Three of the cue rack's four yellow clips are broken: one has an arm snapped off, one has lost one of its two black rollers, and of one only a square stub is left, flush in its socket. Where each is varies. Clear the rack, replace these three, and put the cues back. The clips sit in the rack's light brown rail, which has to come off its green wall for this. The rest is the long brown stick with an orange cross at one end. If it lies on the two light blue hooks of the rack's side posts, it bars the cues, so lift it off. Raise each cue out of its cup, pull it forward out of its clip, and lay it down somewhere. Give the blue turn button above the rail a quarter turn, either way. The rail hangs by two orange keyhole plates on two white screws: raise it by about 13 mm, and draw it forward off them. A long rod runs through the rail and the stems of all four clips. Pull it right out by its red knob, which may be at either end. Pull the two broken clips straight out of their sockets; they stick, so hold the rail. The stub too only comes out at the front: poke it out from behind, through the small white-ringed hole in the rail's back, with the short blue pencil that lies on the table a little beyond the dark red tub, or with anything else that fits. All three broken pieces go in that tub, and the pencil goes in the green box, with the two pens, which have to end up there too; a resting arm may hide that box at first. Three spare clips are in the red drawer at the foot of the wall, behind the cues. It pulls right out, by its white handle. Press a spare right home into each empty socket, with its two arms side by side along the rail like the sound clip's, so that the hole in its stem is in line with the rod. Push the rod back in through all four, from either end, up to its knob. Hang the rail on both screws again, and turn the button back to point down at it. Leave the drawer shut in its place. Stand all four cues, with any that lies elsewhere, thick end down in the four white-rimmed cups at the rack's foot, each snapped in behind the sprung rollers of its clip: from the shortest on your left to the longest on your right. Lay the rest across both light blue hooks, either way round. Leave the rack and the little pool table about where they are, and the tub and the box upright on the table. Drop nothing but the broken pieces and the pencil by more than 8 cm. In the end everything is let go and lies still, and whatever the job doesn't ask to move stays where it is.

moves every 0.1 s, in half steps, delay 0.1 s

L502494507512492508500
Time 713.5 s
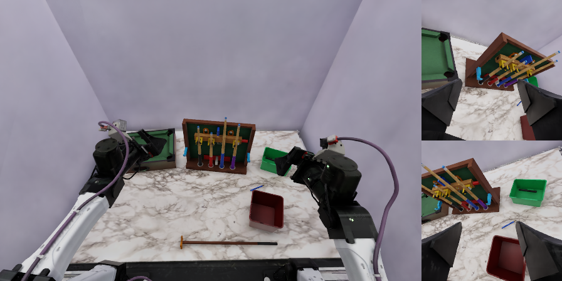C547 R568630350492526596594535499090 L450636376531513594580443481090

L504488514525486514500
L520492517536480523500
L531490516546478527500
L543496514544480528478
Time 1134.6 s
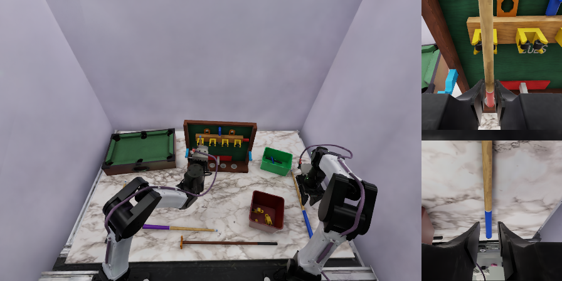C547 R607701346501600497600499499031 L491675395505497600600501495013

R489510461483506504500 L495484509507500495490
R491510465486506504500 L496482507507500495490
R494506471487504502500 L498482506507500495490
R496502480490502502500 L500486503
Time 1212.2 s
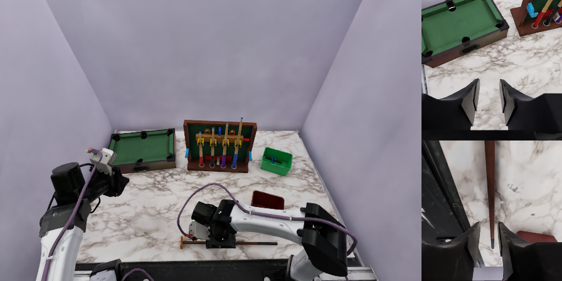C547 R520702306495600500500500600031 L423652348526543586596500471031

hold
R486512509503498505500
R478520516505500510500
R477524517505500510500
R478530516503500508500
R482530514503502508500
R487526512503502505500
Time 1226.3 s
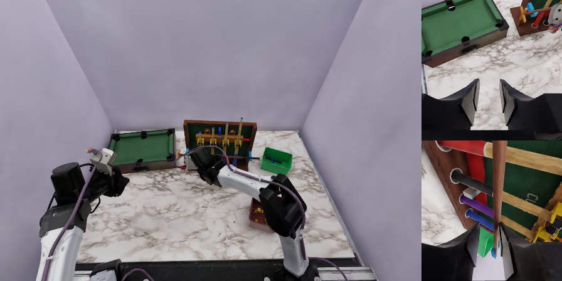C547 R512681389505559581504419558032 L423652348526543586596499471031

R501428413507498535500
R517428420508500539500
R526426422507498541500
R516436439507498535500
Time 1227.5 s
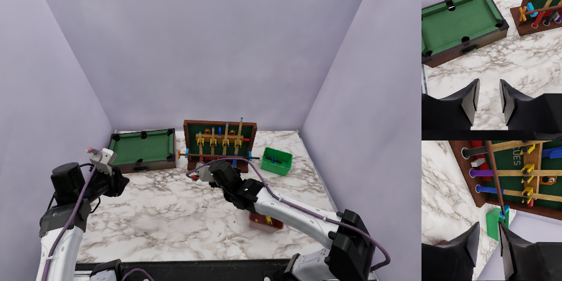C547 R522665363487554583524421556032 L423652348526543586596499471031

R508470473504498514500
R506474476502498513500
R506482476502498510500
R506484476502496510500
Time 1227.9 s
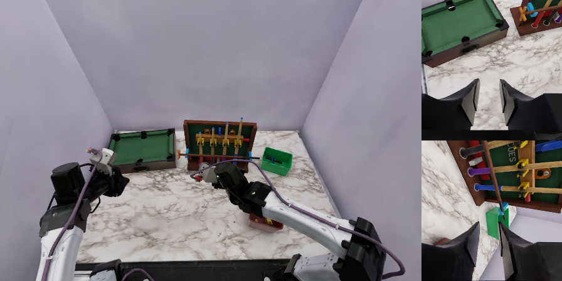C547 R524662361484552584528421554032 L423652348526543586596499471031

R507484474501496508500
R503482479501498508500
R499482483502498507500
R499490486
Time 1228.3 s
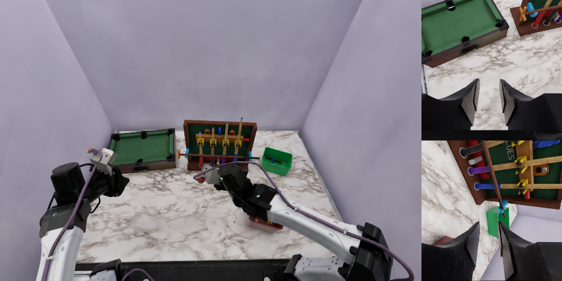C547 R525660359482551584529421554032 L423652348526543586596499471031

R498492487
R499492489
R499490489
R499490489
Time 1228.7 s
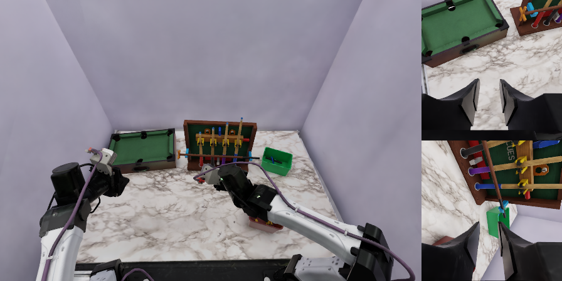C547 R525660358482551584529421554032 L423652348526543586596499471031

R499494492
hold
R500504500
R500504500
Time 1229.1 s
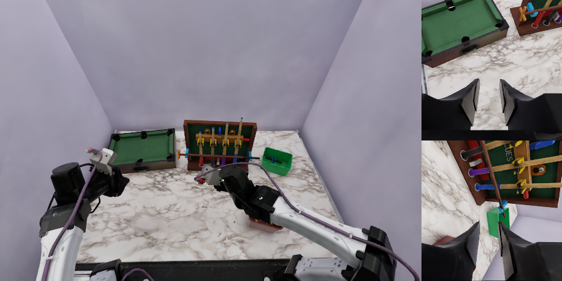C547 R525659357480550584531421554032 L423652348526543586596499471031

hold
hold
hold
hold
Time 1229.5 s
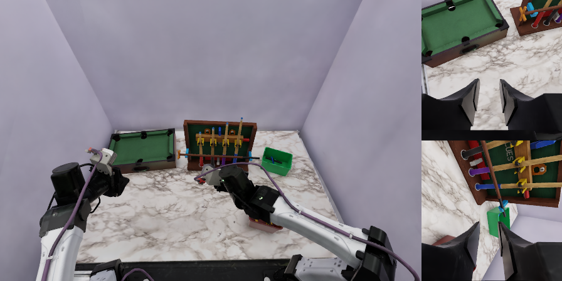C547 R525659357481550584531421554032 L423652348526543586596499471031

hold
hold
hold
hold
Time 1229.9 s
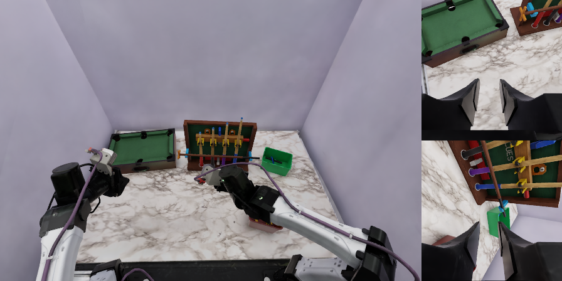C547 R525659357481550584531421554032 L423652348526543586596499471031

hold
hold
hold
hold
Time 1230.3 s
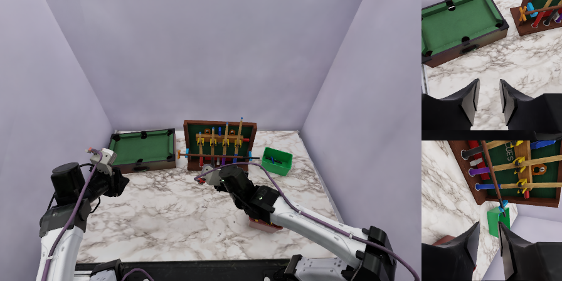C547 R525659357481550584530421554032 L423652348526543586596499471031

done
